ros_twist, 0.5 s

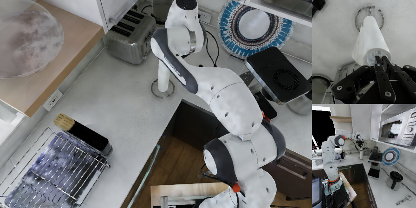R 658 214 344, 19 15 -97, -59 81 1, 10. Camera 7 275 1143, 45 -1 -89, -3 -100 0

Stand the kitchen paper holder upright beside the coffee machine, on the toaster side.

twist: {linear: {x: -0.001, y: -0.004, z: 0.000}, angular: {x: 0.00, y: 0.00, z: 0.00}}
gripper: {position: 0.000}
